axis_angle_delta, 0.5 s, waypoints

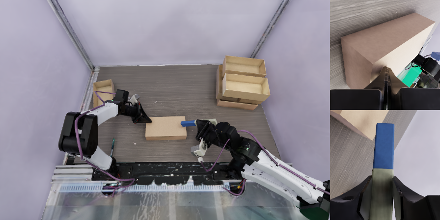R 198 -133 156, 55 63 -55, 26 50 83, 31. L 266 121 71, 14 -74 -66, 20 -63 75, 0. Camera -113 16 856, 49 2 -87, 0 -100 -3

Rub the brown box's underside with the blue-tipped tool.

right position: 0.0 -0.2 2.2; rotation: -0.15 0.91 -0.37 1.3; gripper: 0.0
left position: 0.1 0.4 2.1; rotation: 0.87 -0.48 0.12 2.0
